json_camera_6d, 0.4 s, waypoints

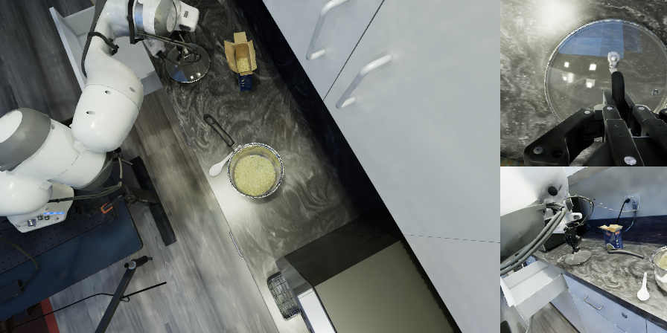R -238 -403 941, 0 21 98, -54 -82 18, 13. Camera 897, 0 -21 -98
{"arm": {"position": [-0.238, -0.403, 0.941], "rotation": [-0.841, 0.530, -0.111, -0.542, -0.821, 0.180], "gripper": 0.013}}

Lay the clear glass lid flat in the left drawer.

{"arm": {"position": [-0.245, -0.407, 0.924], "rotation": [-0.842, 0.527, -0.117, -0.539, -0.823, 0.177], "gripper": 0.000}}
